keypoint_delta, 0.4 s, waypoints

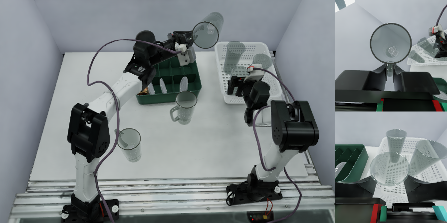R 318 807 677, -12 12 99, 99 0 12, 78. L 94 537 652, 91 -18 38, 35 83 -43, 13. Camera 928, 0 84 54, 100 -1 0

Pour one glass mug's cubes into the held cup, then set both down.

R500501500505497500496496499 L500500500496489506504511494
